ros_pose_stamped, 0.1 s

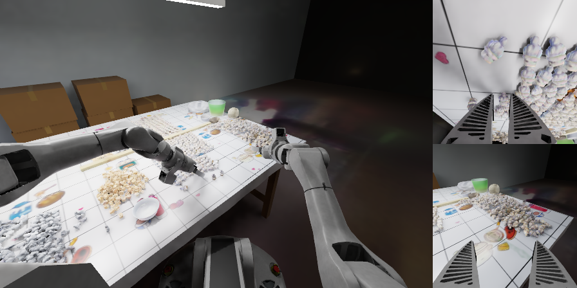R 506 -220 93, 88 2 -47, 1 -100 -2, 119. L 400 105 19, 49 -41 -77, 64 77 0, 33. Base. Camera -240 25 558, 86 0 -51, 0 -100 0
right_pose: {position: {x: 0.5056, y: -0.2204, z: 0.0929}, orientation: {x: -0.856, y: 0.002, z: -0.516, w: 0.012}}
right_gripper: {position: 0.1193}
left_pose: {position: {x: 0.4005, y: 0.1048, z: 0.0194}, orientation: {x: 0.319, y: 0.885, z: -0.116, w: 0.319}}
left_gripper: {position: 0.0328}
base: {forward: 0.0000, left: 0.0000, turn_left: 0.000}

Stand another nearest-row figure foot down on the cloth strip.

right_pose: {position: {x: 0.5055, y: -0.2205, z: 0.0927}, orientation: {x: -0.856, y: 0.002, z: -0.516, w: 0.012}}
right_gripper: {position: 0.1194}
left_pose: {position: {x: 0.4032, y: 0.1019, z: 0.0185}, orientation: {x: 0.329, y: 0.881, z: -0.119, w: 0.317}}
left_gripper: {position: 0.0326}
base: {forward: -0.0001, left: -0.0001, turn_left: 0.000}
